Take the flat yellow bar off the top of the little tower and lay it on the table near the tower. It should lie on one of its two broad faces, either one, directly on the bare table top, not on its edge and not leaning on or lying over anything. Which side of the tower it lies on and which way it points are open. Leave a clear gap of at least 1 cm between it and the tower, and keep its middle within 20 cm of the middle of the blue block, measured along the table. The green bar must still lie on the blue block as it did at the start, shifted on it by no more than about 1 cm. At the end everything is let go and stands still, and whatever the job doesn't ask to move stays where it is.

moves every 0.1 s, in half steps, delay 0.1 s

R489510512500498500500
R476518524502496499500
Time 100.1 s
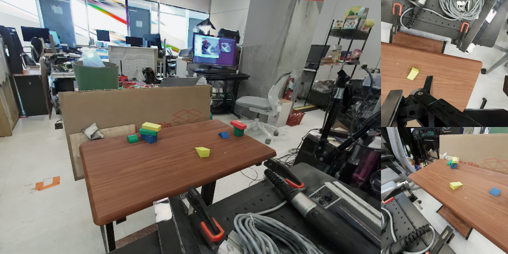C523 R534475334482598491434481427088e607406238

R452538549503492497495
R430554570503488495495
R408574593502484493492
R394584611504480493500
R385592622504478491495
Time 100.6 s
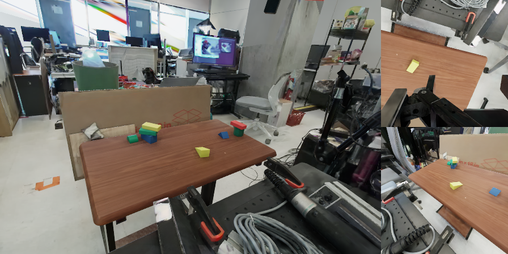C523 R525484343484598493437484424081e600401248

R380596628502478491500
R378598628502478491500
R379600630502478493500
R378604628502480493500
R378606626502480493500
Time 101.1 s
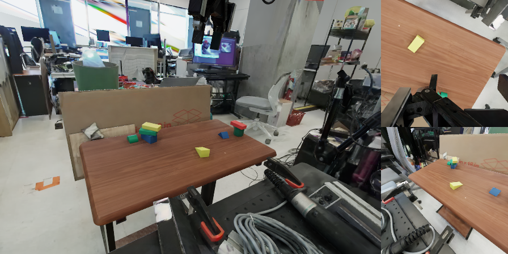C523 R506502364490599494446490417077e578397275

R379610624505480495493
R381612621505478495493
R386620618505478495492
R390624617505478495500
R397634613507478494495
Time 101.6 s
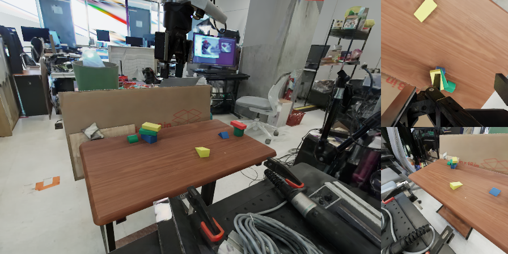C523 R488521381494600496455493411070e558405297

R402642609506478492500
R420636591506480492495
R433626577507482494500
R452598559507484496500
R467574545507486496500
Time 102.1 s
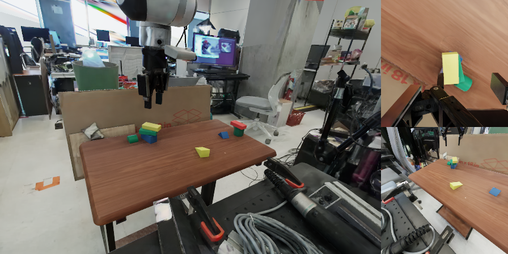C523 R473548396499600497465497406063e540426315

R480544531506490498500
R486524523504492499500
R490508517504494499500
R492500515504494501500
R495498512504494499500
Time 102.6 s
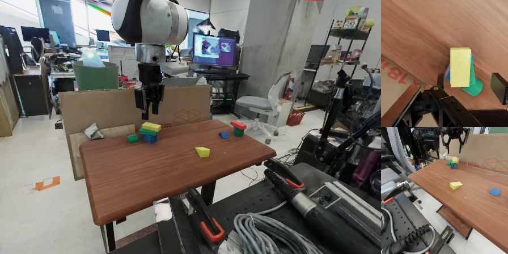C523 R470557400500600498468498405063e535434319

R494498510
R496498509
R496498509
R496500507
R497500505
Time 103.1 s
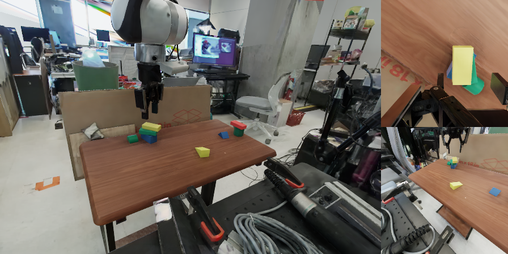C523 R470557400500600499469500405063e535434319

hold
hold
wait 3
R507508496500502500500
R514514492500504500500
R514536492
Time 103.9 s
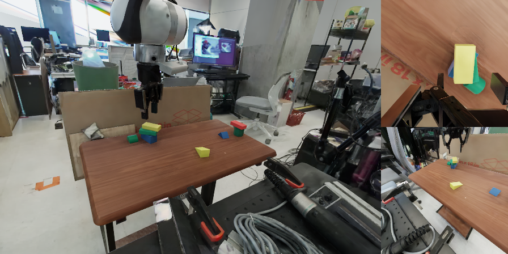C523 R469557401501600500470500404063e535435319

R515552494
R513554494
R512546497
R508528498
R506514498
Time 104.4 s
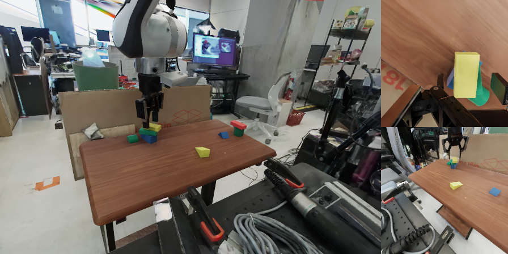C523 R470565400501600500470500404063e534438321

R506502500501504502488
R504498501501504502488
R506498500499504502474
R506500498499504502484
R506498498499504502460
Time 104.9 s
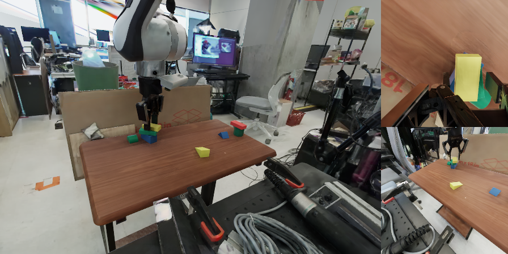C523 R470567400501600500470500404051e533439321

R503498497499504502460
R500498494499502502467
R500498492499502502472
R500490492499502502472
R500480492498502501472
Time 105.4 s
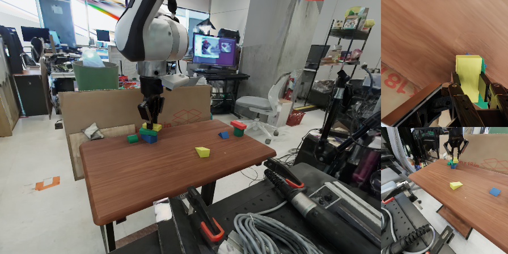C523 R471567401500600500469500405028e534438321

R504468491
R506458490
R514456484
R519458480
R519468480
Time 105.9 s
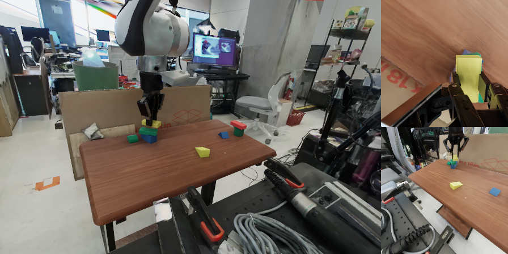C523 R471563401499600501469501405028e535436320

R516476483
R513484486
R511488488
R508490491
R509490493
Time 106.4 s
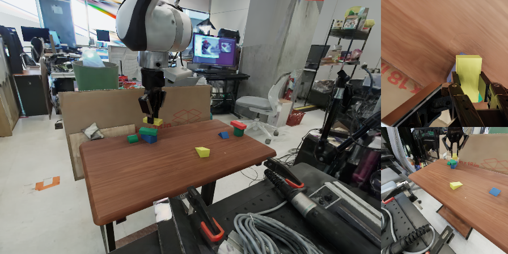C523 R472560399499600500469500405028e536433319

R507490494
R505492496
R503496497
hold
hold
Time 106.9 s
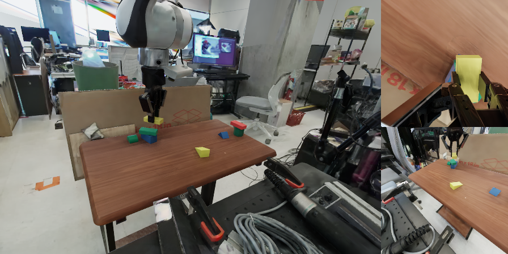C523 R473559398500600499469499405028e536432319

hold
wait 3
R516500489
R531498477
R558502454
R577502441
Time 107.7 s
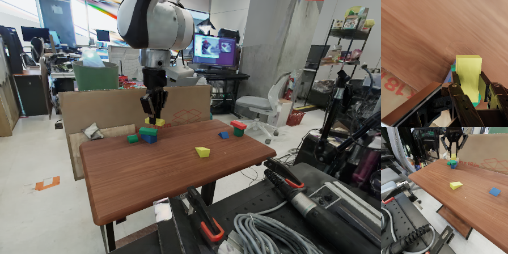C523 R475560396501600498468498405028e537431318

R585524434
R587542432
R568560447505496503490
R548570463505494503490
R526562482505494503490
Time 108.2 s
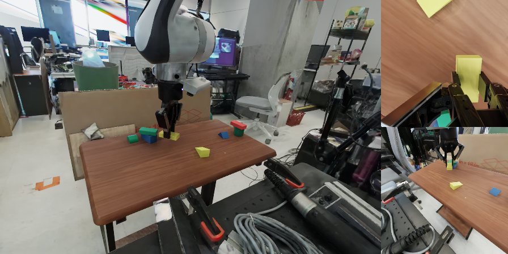C523 R489567385502600498466499406028e541425315

R512556497503494503490
R500544508504494505490
R496538514504494505490
R492530517504494505490
R490522515504494505490
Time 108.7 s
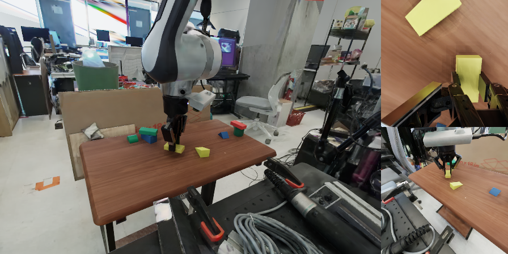C523 R493575381502600498467499406028e540427316

R488516516504494505490
R488512516504496505490
R487512514503496503490
R487512514503496503490
R489512513
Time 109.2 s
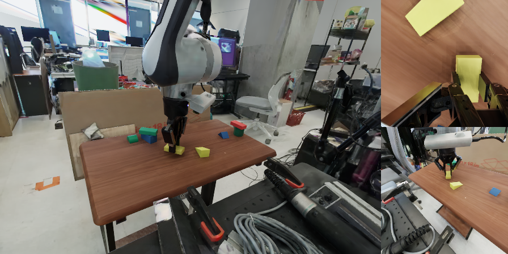C523 R492576382502600499467500406028e539428317

R491508511
R492506509
R495502505
R497500503
hold
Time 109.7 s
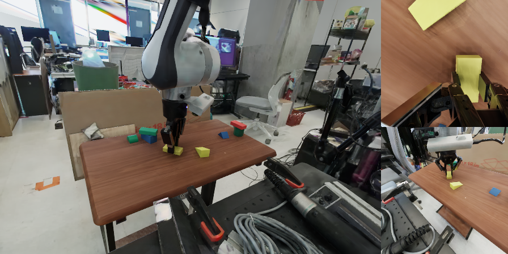C523 R491578383501600500469501405028e539429318

hold
hold
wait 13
R501498498498500501516
R501498498498500501516
R501494498500500500526
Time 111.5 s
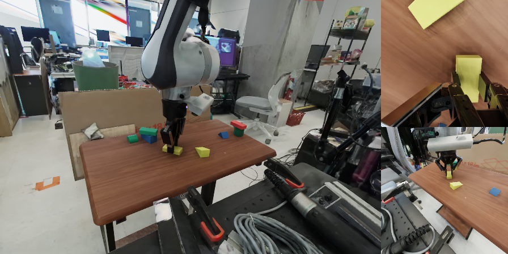C523 R491578383500600500468500405031e539429318

R502492499500500500520
R500476500500500500522
R500460500500500500513
R500428500500500500522
R502400499500500500515
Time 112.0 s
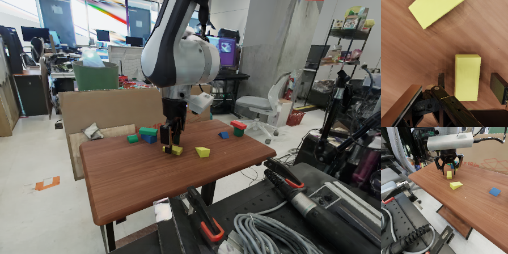C523 R491577383500600500468500405061e539429318

R503382497500500500522
R509374493502500499517
R512394490502498499510
R516416489
R518450491
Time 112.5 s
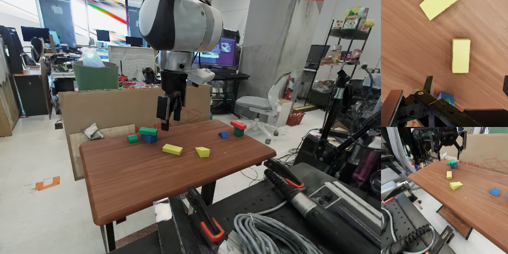C523 R489557384499600499468499405088e545419311

R517474493
R515490496
R515496496
R514494498
R513494501
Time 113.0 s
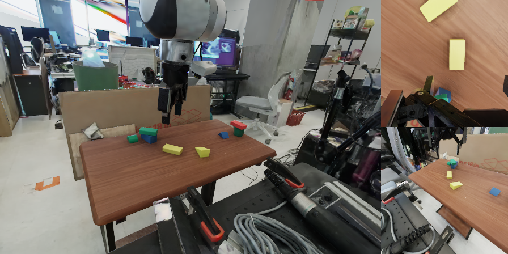C523 R490553383499600499469498405088e547416309

R511492501
R507492502
R504494501
hold
hold
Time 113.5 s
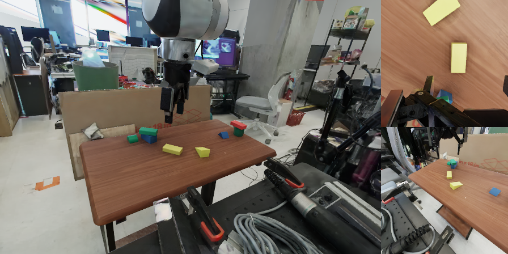C523 R491552383500600500470500405088e548415308

R498502499
R496502501
R497502503
R499502502
R499502502
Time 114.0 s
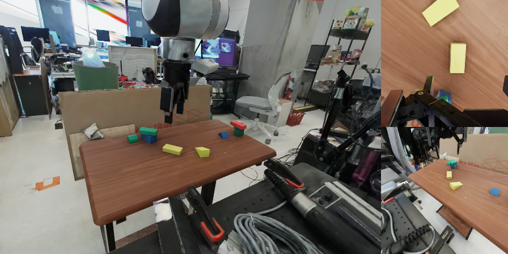C523 R491552383500600500470500405088e548415308

R499502502
R497502503
R497502503
R497502503
hold
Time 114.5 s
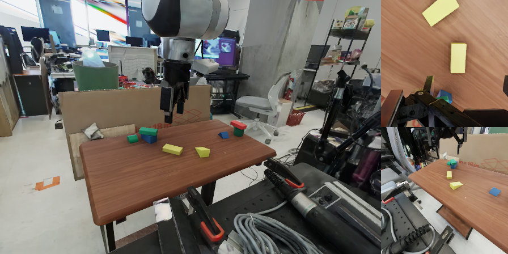C523 R491552383500600500469500405088e548415308

hold
hold
hold
hold
hold
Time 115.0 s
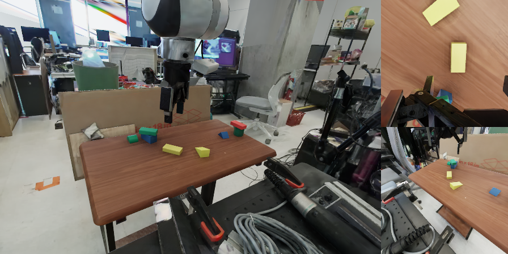C523 R491552383500600500469500405088e548415308

hold
hold
hold
hold
hold
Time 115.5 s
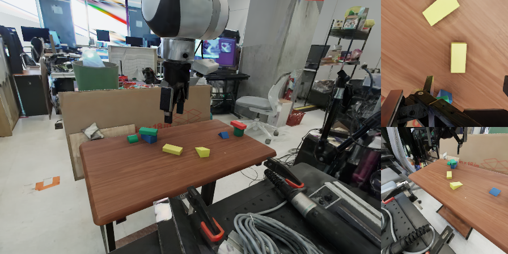C523 R491552383500600500469500405088e547415308

done
